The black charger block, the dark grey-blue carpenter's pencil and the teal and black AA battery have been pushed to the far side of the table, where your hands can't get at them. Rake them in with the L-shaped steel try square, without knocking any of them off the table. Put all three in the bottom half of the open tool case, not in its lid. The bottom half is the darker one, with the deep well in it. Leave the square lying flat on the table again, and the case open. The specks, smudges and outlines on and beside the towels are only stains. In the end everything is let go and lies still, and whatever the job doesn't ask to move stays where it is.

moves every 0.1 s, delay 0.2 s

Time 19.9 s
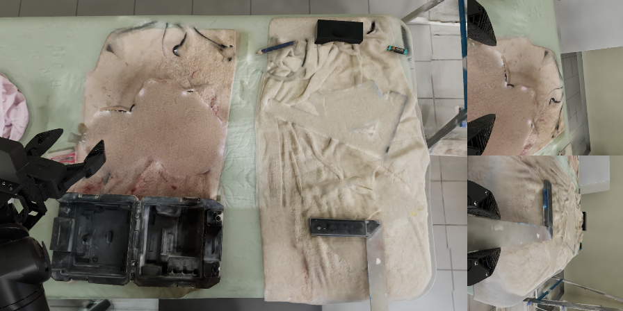C580 R578707190505533594600500495041e574619131 L413679299524560576596498471092e425637171

R500489503e503489489
R502493501e496496493
R502497499
R501498501
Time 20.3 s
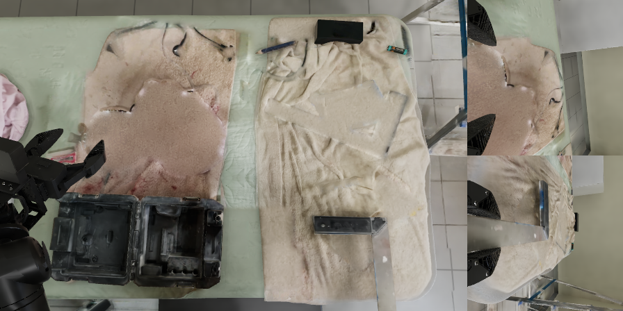C580 R579702191504532595600500496041e580614127 L413679299524560576596498471092e425637171

R500498501
R500498501
R499498501
hold
hold
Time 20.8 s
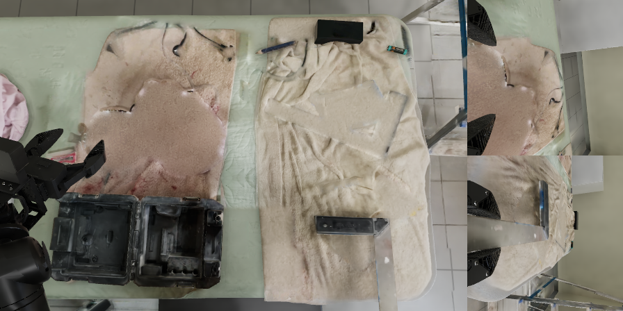C580 R579702191505532595600500495041e580613126 L413679299524560576596498471092e425637171

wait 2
R500497510
R501495521501500500490
R502490531
R501491534
